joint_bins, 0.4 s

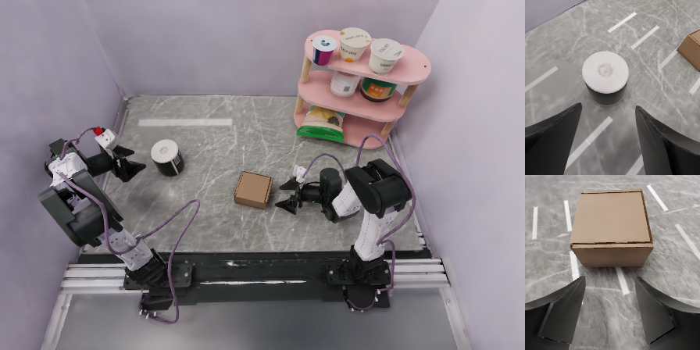R joints 19 107 19 65 -53 -18, 263 -77 45, 25 94 -23, 96 -26 -1, 69. L joints 39 95 63 -44 72 73, 339 394 166, 66 -69 -29, -72 -70 2, 72. Camera -187 17 949, 51 -3 -86, -2 -100 3

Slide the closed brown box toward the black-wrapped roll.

128 128 128 128 128 128 204 133 150 151 85 130 171 214
